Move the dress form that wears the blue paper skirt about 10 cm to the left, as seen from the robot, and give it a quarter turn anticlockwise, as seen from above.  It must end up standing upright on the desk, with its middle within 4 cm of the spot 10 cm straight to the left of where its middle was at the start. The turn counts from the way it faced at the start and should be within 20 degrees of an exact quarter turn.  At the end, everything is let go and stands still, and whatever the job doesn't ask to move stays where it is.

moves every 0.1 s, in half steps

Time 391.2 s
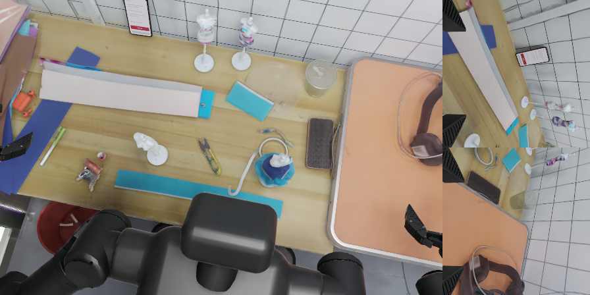C574 R623757293484558580598503518108e587769200 L378760342553557562576500435108e382752235

L510494498500506502500
L518490497500510502500
L538480496501520506500
L554472493501528508500
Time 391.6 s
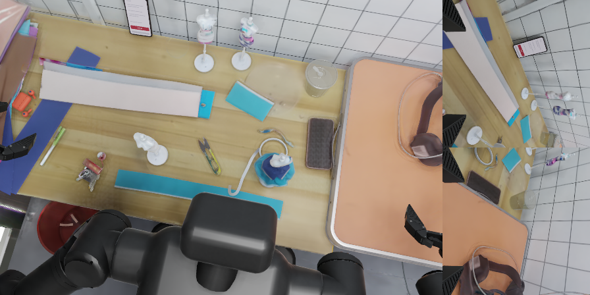C574 R623757293484558580598503518108e587769200 L384757341558558557569502428108e381750236

L578464491504538510500
L591462488504544510500e472456513
L607466488502546512500e469450518
L609472485500546514500
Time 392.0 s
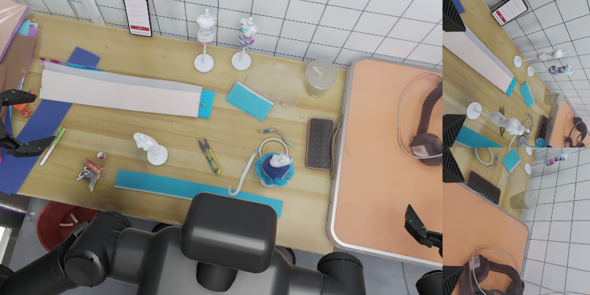C574 R623757293484558580598503518108e587769200 L400750340568561541547507412108e376744239

L619472484502548512495
L625476483504548511495
L629480482504550511495e473452555
L631482482504550511500e473442568
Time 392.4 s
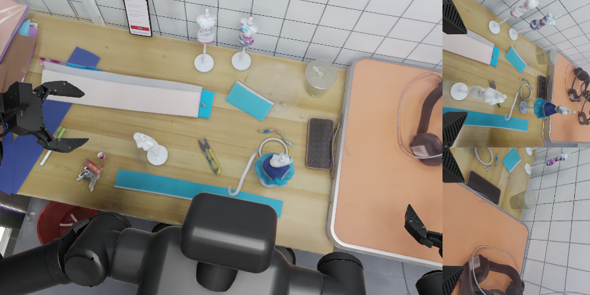C574 R623757293484558580598503518108e587769200 L429744336573567515509513401103e371735252

L631490482502546514500
L633492481502546512500
L632494479502548512500
L630496480502548512500
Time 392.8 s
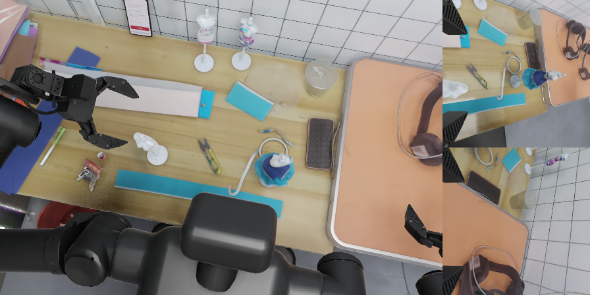C574 R623757293484558580598503518108e587769200 L457742332568573493475514404102e369721272

L631500482502546512500
L629504484502546512500
L627508482502546512495
L627510482502546514495
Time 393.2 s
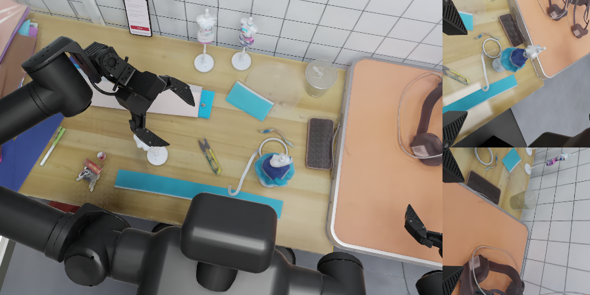C574 R623757293484558580598503518108e587769200 L484742329556578473443513419100e380701299

L625512485502546514495
L626512487502546512500
L624514489502546510500
L620516488502546510500
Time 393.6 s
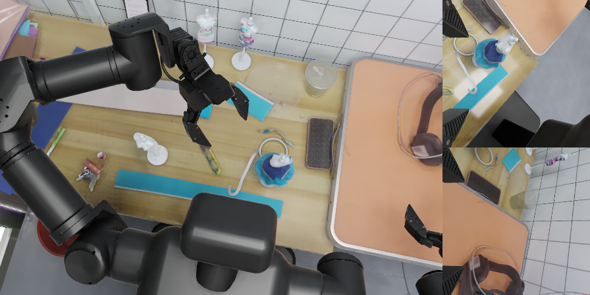C574 R623757293484558580598503518108e587769200 L507744326539583460420509440097e404689320

L614518491502544512500
L608518492502544512500
L590518495503538508500
L574516495501530506500
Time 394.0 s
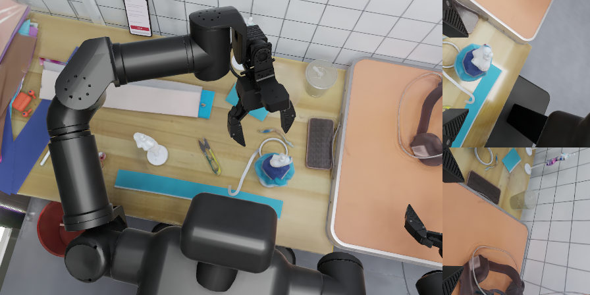C574 R623757293484558580598503518108e587769200 L529748323516586452404502471097e439690331

L549510500501520504500
L535508500500514502500
L515504504500506502500
L506502501
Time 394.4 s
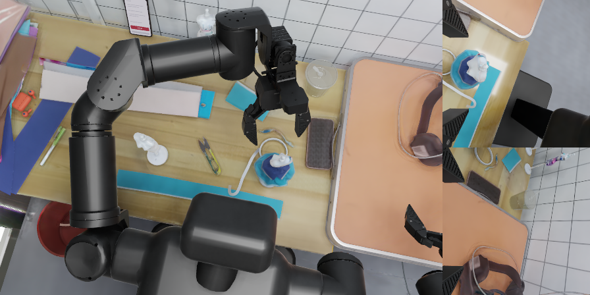C574 R623757293484558580598503518108e587769200 L535750323510587451402500480097e450692331

hold
hold
hold
L502504498500500500495
L503506495500500500495
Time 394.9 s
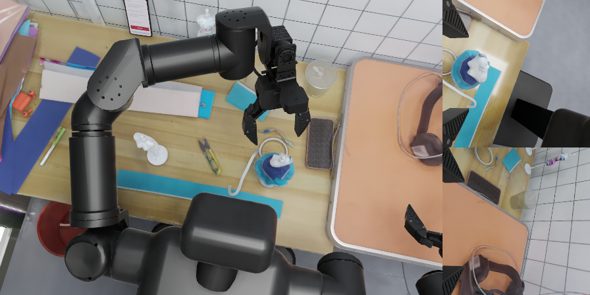C574 R623757293484558580598503518108e587769200 L535750323510587451402500479095e450692331

L506516489500500500495
L510524486
L511534480
L512540478
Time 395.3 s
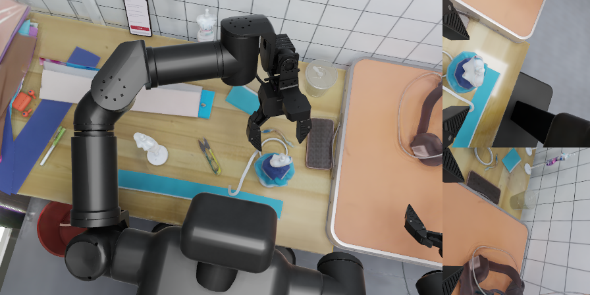C574 R623757293484558580598503518108e587769200 L537754321511587451402500479091e451694331

L512548474500502500493
L513554469500502500493
L509550470498502500490
L505546473498502502493
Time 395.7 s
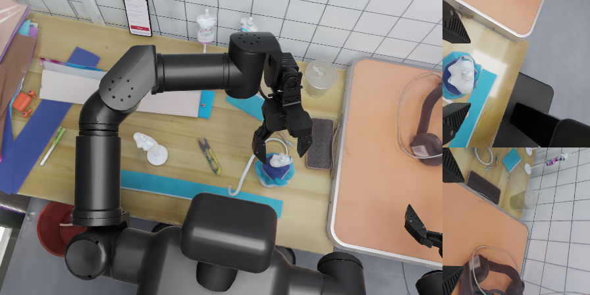C574 R623757293484558580598503518108e587769200 L540764315510587451402501480083e453698332

L503538479500500502494
L501530480e499528504
L500520488e497528505
L502510487
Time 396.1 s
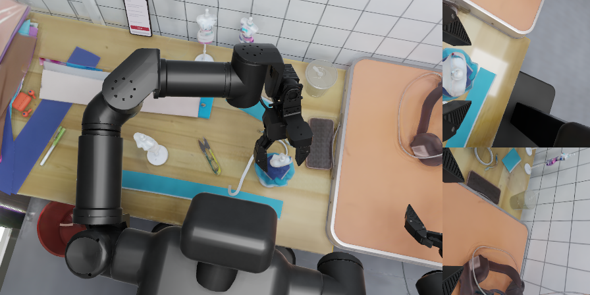C574 R623757293484558580598503518108e587769200 L541770312510587451402500480078e453702333

L501504496498500498460
L500502498500500498460
L500500500500500500460
L500500500500500500460
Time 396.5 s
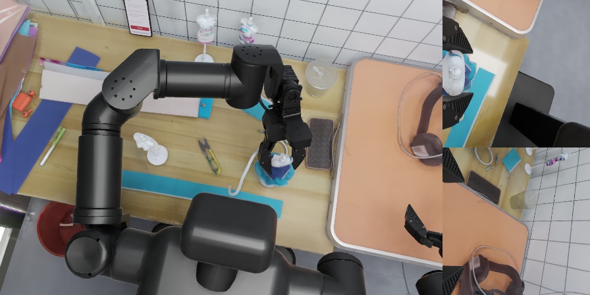C574 R623757293484558580598503518108e587769200 L541770311510587451402500480057e453702333

L500500500500500500460
L500500500500500500460
L500494500
L500488500
L500478500
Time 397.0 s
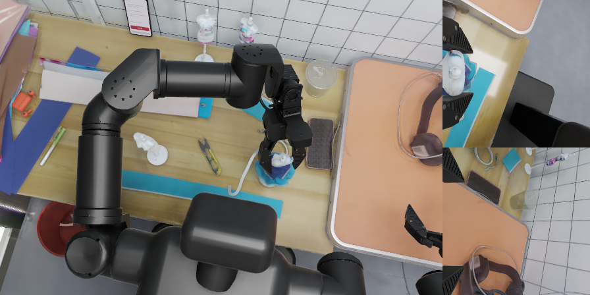C574 R623757293484558580598503518108e587769200 L541769311510587451402500480057e453702333

L500474500
L500476500
L500482500e496506501
L500490500e496510503
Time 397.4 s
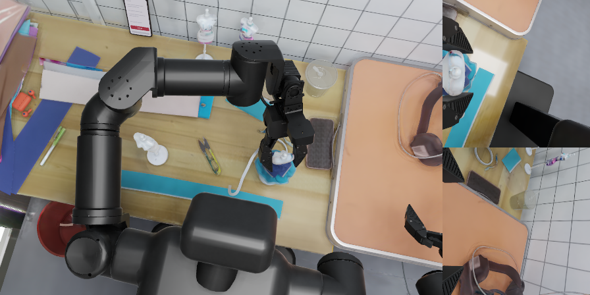C574 R623757293484558580598503518108e587769200 L540765312510587452402500480057e453701333

L502496498
hold
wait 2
L498500500500496500490
L496500501500492500490
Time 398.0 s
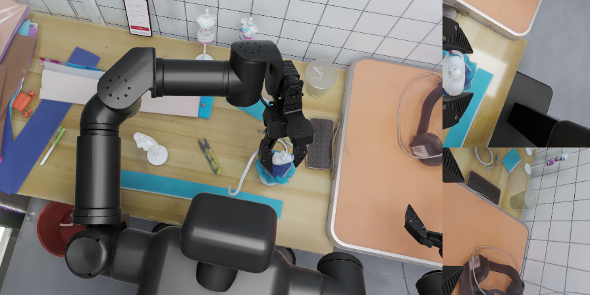C574 R623757293484558580598503518108e587769200 L540765312511587451402500478057e451701333

L492498503500484500490
L489498506500478500490
L483498509500470500490
L479500508500462500490
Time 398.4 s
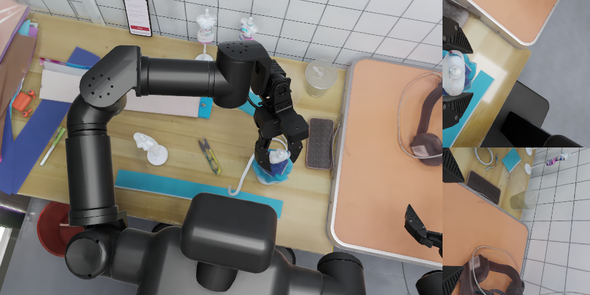C574 R623757293484558580598503518108e587769200 L539764313521586454408500460057e443699333

L475500510500458502490
L473498511500458502490
L471498511502456500490e434496491
L472496513502456500490e436500491
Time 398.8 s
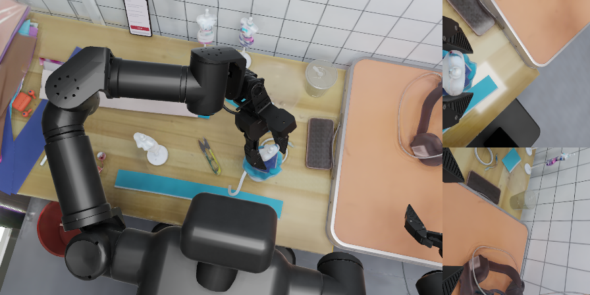C574 R623757293484558580598503518108e587769200 L534764316532587462424500435057e431697332

L473496509500458500490
L473498511500456500490
L474496515500456500490
L472496515500456500490
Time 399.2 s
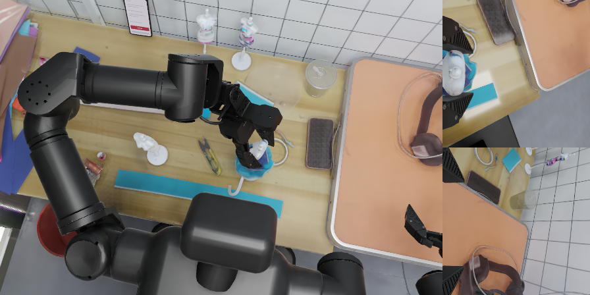C574 R623757293484558580598503518108e587769200 L528764319544586476453499412057e419697329

L472496515502456500490
L470498515502456502490
L470498515500456502490
L470498515500456500490
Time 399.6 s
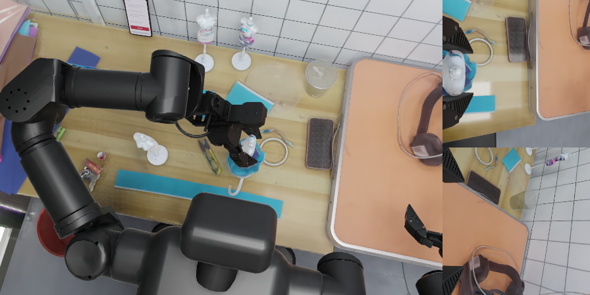C574 R623757293484558580598503518108e587769200 L524764322549587490481500402057e413698327

L470502515502458500490
L470506515502460502490
L474512513500466502490
L476516512500472500490
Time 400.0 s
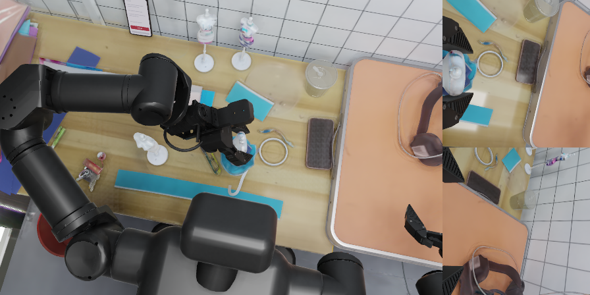C574 R623757293484558580598503518108e587769200 L518764326550586507513500401057e406698323

L483518507500482500490
L488520500498490502490
L493514497
L496506499
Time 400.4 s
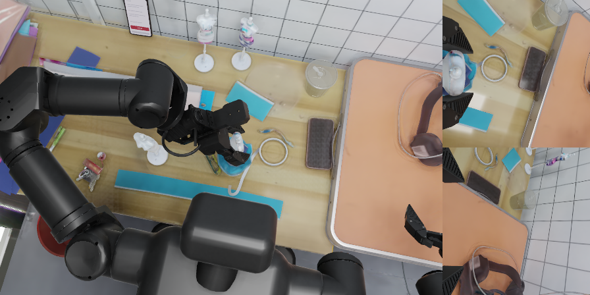C574 R623757293484558580598503518108e587769200 L516767326549587509519500402057e404699323

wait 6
L498506500
L500512500
L500516500
L500514500
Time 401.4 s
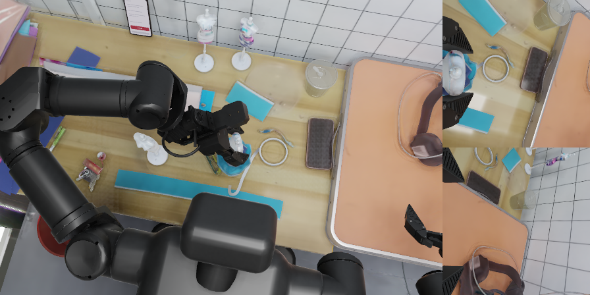C574 R623757293484558580598503518108e587769200 L516769327549587510520500402057e404700323

L500510500
L502508498
L502506498
hold
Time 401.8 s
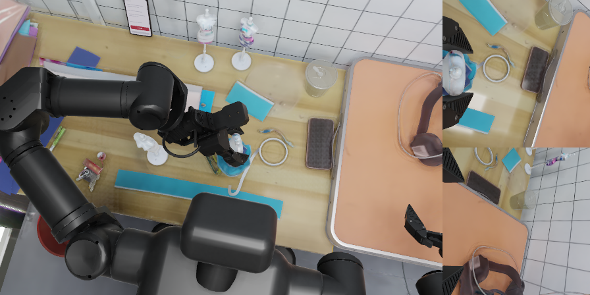C574 R623757293484558580598503518108e587769200 L516770327549587509520500402057e404701323

hold
hold
L500502500500500500520
L500500500500500500520
L500500498500500500518
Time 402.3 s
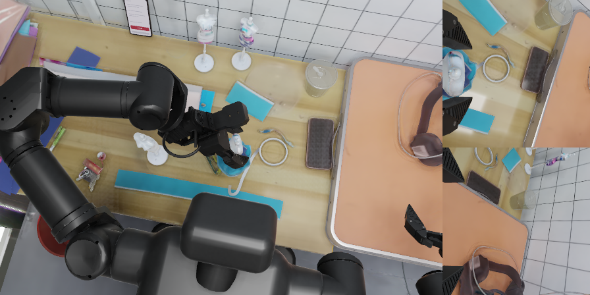C574 R623757293484558580598503518108e587769200 L516771327549587510520500402072e404701323

L500500498500500500508
hold
hold
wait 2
L498496500
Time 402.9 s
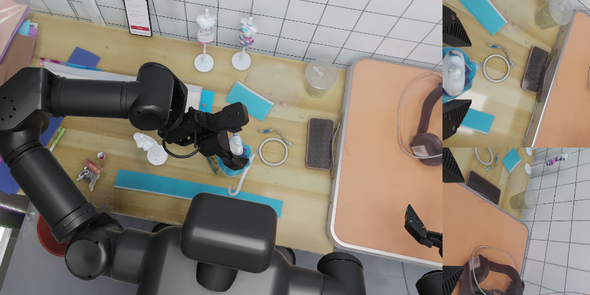C574 R623757293484558580598503518108e587769200 L516771326549587509520500402076e404701323

L496490501
L492478499
L489468498
L486456498
